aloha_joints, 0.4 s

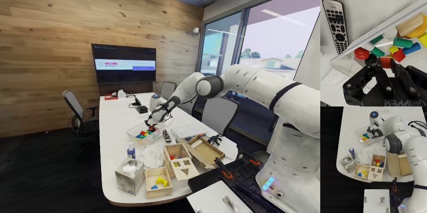R joints 16 72 4 -64 -23 153 39, 783 256 118, 34 -2 -94, 8 100 1, 28. Camera -106 577 656, 86 -39 -34, -41 -91 2
[0.282, 1.250, 0.063, -1.110, -0.408, 2.666, 0.689, 0.31]

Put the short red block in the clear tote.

[0.290, 1.410, 0.061, -0.908, -0.395, 2.629, 0.666, 0.20]
